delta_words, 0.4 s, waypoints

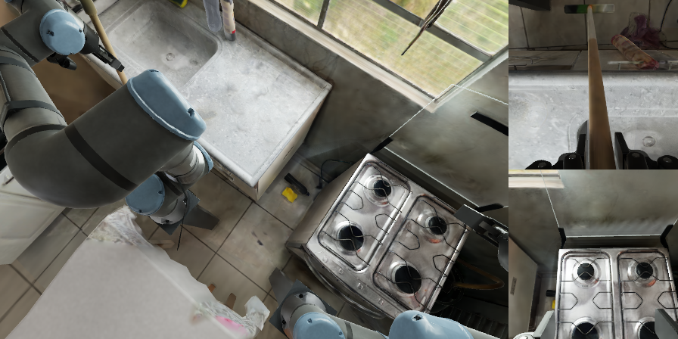R 437 481 25, 30 87 39, 80 -1 -61, 87. L -446 675 544, 15 98 14, -79 3 61, 30. Camera 1821, 0 96 27, 100 0 0

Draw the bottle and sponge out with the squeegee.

L right 96 up 130 near 58 tipaway 2 tipright 2 close 29
